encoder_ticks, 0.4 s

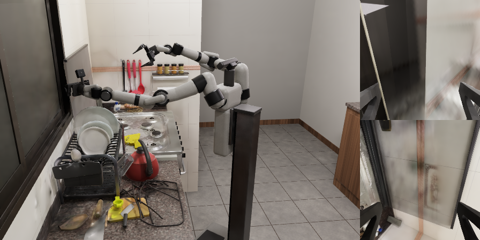R joints -86 20 -43 -100 -11 27 -53, 574 157 538, 68 56 -47, 35 32 88, 89. L joints -56 32 26 -40 15 10 -44, 713 546 432, 99 -9 6, -9 -100 1, 90. Torso joints 709. Base. Camera -816 1602 870, 56 -75 -34, -80 -60 0
1065,2281,1557,913,1923,2356,1450,89,1407,2411,2349,1596,2221,2162,1543,90,709,0,0,2048

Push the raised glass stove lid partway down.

1065,2281,1557,913,1923,2356,1450,90,1389,2400,2353,1611,2201,2151,1545,89,709,0,0,2048
